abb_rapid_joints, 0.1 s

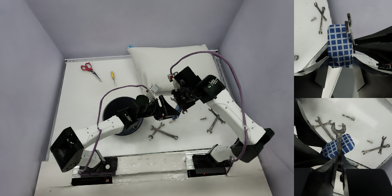R joints 39 85 100 -82 3 7, 218 -126 263, 32 20 -93, 53 -85 0, 10. L joints -53 82 51 14 20 -72, 196 -91 227, 28 -92 -27, -12 -31 94, 53. Camera -111 41 969, 47 -1 -88, -3 -100 -1
T_ROB_R: MoveAbsJ [38.9,84.7,99.9,-82.3,2.7,7.2], vmax, fine, tool0;
T_ROB_R: g_MoveTo 10.2;
T_ROB_L: MoveAbsJ [-52.7,81.6,50.9,13.6,19.5,-71.8], vmax, fine, tool0;
T_ROB_L: g_MoveTo 52.5;

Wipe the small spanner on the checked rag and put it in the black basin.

T_ROB_R: MoveAbsJ [38.9,84.9,99.8,-83.1,2.6,7.3], vmax, fine, tool0;
T_ROB_R: g_MoveTo 0.0;
T_ROB_L: MoveAbsJ [-47.8,79.8,50.7,14.4,18.8,-71.9], vmax, fine, tool0;
T_ROB_L: g_MoveTo 11.6;
